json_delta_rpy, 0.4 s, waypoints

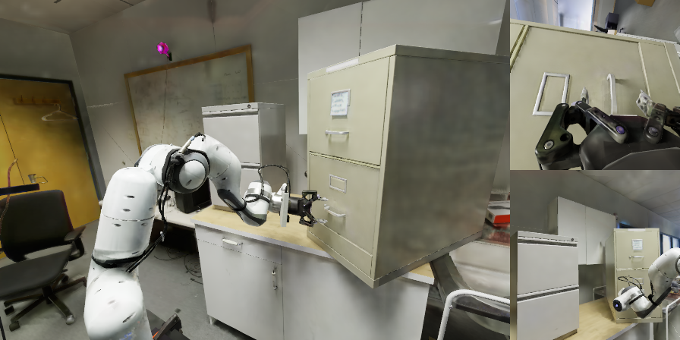R 642 -342 226, 24 -97 -8, -11 6 -99, 88. Camera -167 -538 608, 81 53 -24, 54 -84 -6

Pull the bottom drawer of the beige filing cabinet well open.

{"arm": {"position": {"x": 8.1, "y": -9.1, "z": -6.0}, "rotation": {"roll": 2.1, "pitch": 0.2, "yaw": 1.7}, "grip": 0.54}}
